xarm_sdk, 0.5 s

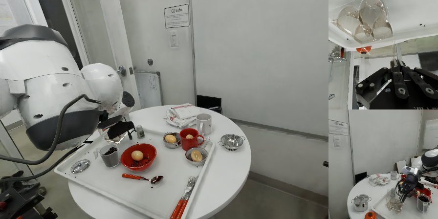R 600 260 126, 4 81 -59, -99 11 8, 2. Camera 133 -521 583, 72 53 -44, 54 -83 -13
arm.set_servo_cartesian([600.4, 259.8, 125.9, 171.8, 53.6, -103.1])
arm.set_gripper_position(22)

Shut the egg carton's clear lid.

arm.set_servo_cartesian([599.0, 260.7, 125.4, 171.6, 53.9, -103.3])
arm.set_gripper_position(339)
